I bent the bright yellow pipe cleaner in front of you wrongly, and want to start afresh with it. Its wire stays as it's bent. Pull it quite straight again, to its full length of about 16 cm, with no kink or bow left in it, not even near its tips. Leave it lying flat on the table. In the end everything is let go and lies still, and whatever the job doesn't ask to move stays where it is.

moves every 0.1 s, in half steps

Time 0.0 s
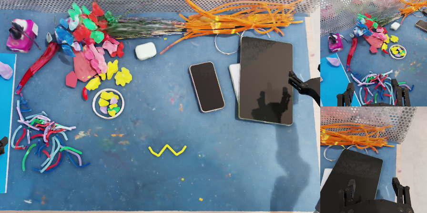C578 R599723323483555582598499521073e588717199 L407698277538559571590494457072e412686161

R494500496500496500500 L514508507504508506500
R486500493498492502500 L529516514505516510500
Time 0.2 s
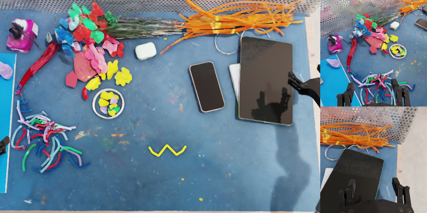C578 R598723323482555582597499522073e588717199 L408698277538559571589496455072e412686161

R477498486498482502500 L555528522502518506500e484478499
R469498480498474500500 L568536528500518502500e476476506
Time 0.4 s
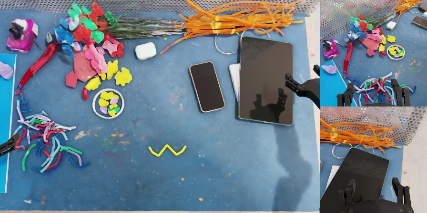C578 R594722322474555579595500531073e591716198 L415702281542559569586500448072e410684162

R466504474496470498500 L585550526496526502500
R460504471496466498500 L594552526496530500500
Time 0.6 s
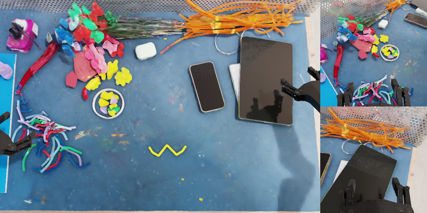C578 R590722319465556575591500542073e596714197 L423707283548560564580499440072e406682164

R458506471496464498500 L595550522498530500500
R458508471496464498500 L591548518498530502500
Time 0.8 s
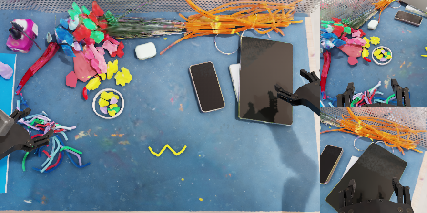C578 R587722317458557571586500551073e599712196 L430711285553560560575499434072e404682167

R456508471496464498500 L587546514498532502500
R456508471496464498500e560460500 L586546510498532502500
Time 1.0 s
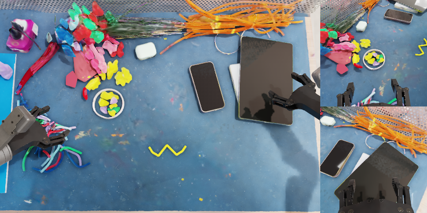C578 R580723313447558562576500565073e605709196 L442717287560561551565500424072e399681173

R458506473496464498500e566454504 L578546503498532502500
R462514471494464494500 L576542499498532502500
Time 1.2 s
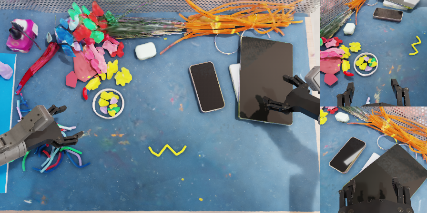C578 R576724310440559554567500574073e611705197 L450721287565562544556499417072e395680179

R458512471496464496492 L570540497498532502492
R458508473498464498492e547458521 L569538494498534502492
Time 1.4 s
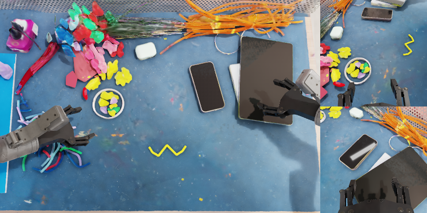C578 R571724307434560545556500583068e615701199 L457725286570562535546499411068e391678185

R458508473498464498488e551452523 L563538492500534502488
R462514471498464494492 L561536490500532502492
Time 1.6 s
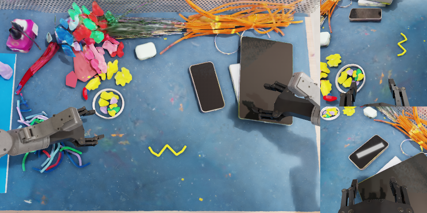C578 R566725304429561535545500589061e619697201 L464729285573563527534500406061e387675193

R458512471498462496488 L557534486498532504488
R458510473498464496491e527468542 L555532486498534504492e474448598
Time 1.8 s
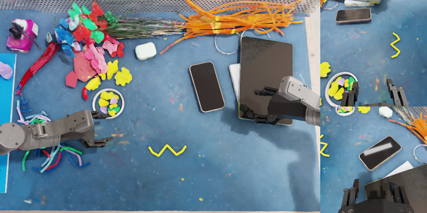C578 R562726300425562525532500595054e621695205 L470732283575563517523499403054e385672202

R458510475500464496487e527464544 L549530487500534504488e490482586
R460516475500464494491 L543530487502534504491
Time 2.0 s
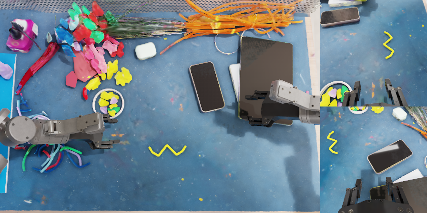C578 R557728298424563515519500598047e623692209 L474736281575565507510499401046e384671210

R456516475498464496488 L549522489502534502488
R454514475500464498491 L551518489500532500492
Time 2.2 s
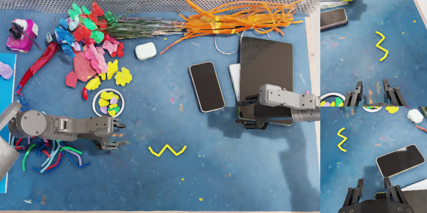C578 R554730295424564507509500600041e623692213 L478738280575566500501499400041e386677213

R454514475500462498489e510468557 L547516491500534500489
R456516473500462496493e514458561 L545518489502534500493
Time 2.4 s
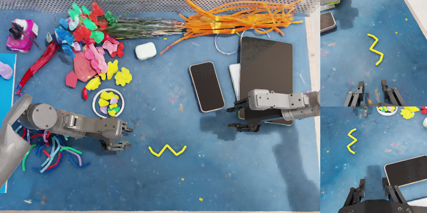C578 R547731291424564493491500600033e624689220 L483741278574567488485499401033e391686219

R459520477500464494491 L541516489502534500491
R457520477500464496494 L537516486500534500494e526518560
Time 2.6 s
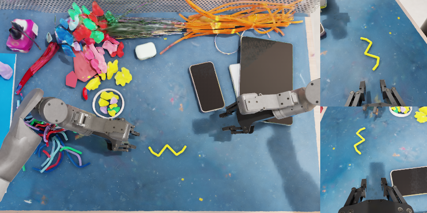C578 R544733289426566486482500598029e624686225 L486743276572567481475499403029e394689222

R456520475502464496493 L535514490502534502493e524508564
R458520473502464496500 L529514488502536504500
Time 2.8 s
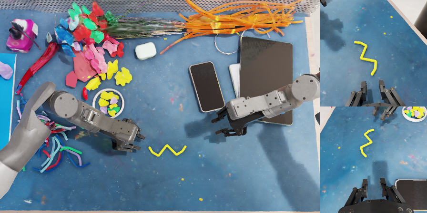C578 R539736286429566477469500595025e623684231 L489745275568567472464499407024e396690229

R456522473500462496500e479468571 L527512490502536502500
R458524475502462496500e473468572 L525510492502534500500
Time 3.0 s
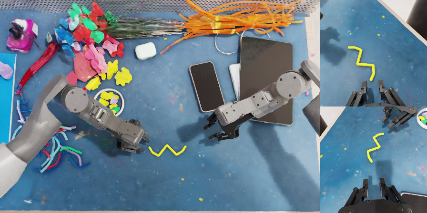C578 R535738283433567467456501590023e621681238 L492746273564568464452499412022e399691235

R457524477504464496500 L518510493502534502500
R458524475502464496500 L512510493504536504500
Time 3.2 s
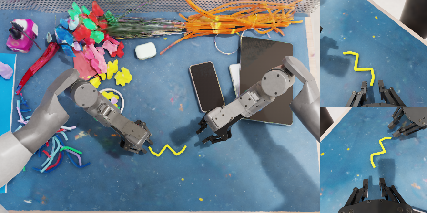C578 R530741280439568460445500583023e618679244 L494747272559568457441499419022e401688242

R456526473502462496500e451476569 L508506495504536504500
R458528475502462496500 L506504496502536504500
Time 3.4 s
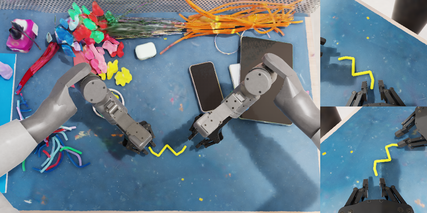C578 R525743277446569452434500575023e613677251 L495748270552569450431500427022e403684250

R463526480502466496500 L502506500504534504500
R467524480502472498500 L500504502504530502500
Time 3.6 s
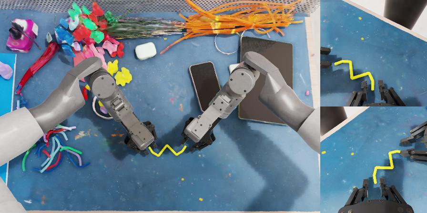C578 R520747274454570445423500564023e606676257 L496748270544570443421500439022e407678258

R477518484502480498500 L500502502502520502500
R483512489500484498500e468480530 L498502504502514504500
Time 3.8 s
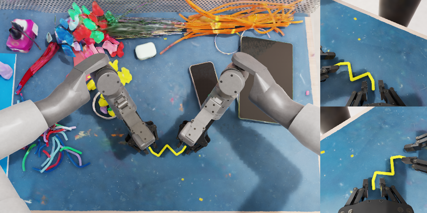C578 R518748272458570442419500559023e602676260 L496748270540570441417499444022e410674262

R492506495500492498500e483480521 L498500502502508502500e511478519
R500502504
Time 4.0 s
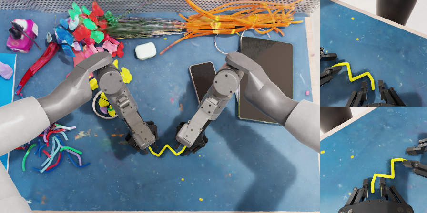C578 R517749271460570441418500557023e601674262 L495748270538571440416499446022e411673263

hold
hold
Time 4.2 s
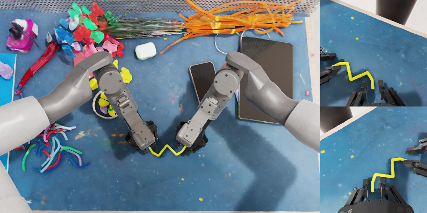C578 R517749272460570441418500557023e601674262 L495748270538571440416499446022e411672263

hold
R502502502 L502500498
R504504500 L504502496
R504506500 L502504496500498500500
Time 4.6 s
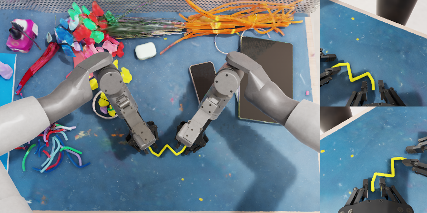C578 R517749272460570441418501557023e601674262 L496748270538571441416499446022e411672263

R506506500e497470514 L502504496e501470512
R506508498e495462518 L500506496e503464514
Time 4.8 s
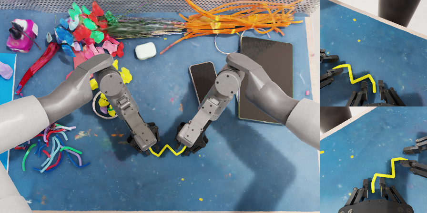C578 R517750271459569441418500557023e601672263 L497749269539570441417500445022e411670264

R510506503 L496504500500498502500
R504504502 L500504498
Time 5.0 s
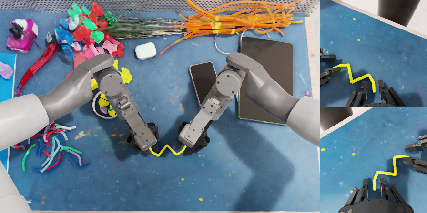C578 R519750272460570441418501557023e600669264 L497749269539570441417500444022e411668265

R500506500 L498506500e505478510
R498506500e489476513 L498508500e509472515
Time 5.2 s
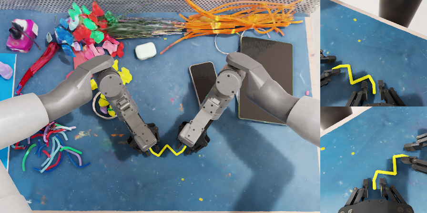C578 R518751272459570441418500557023e600668265 L497749269540570441417500444022e412666266

R498508498e487470517 L494508502
R506506502 L498506500
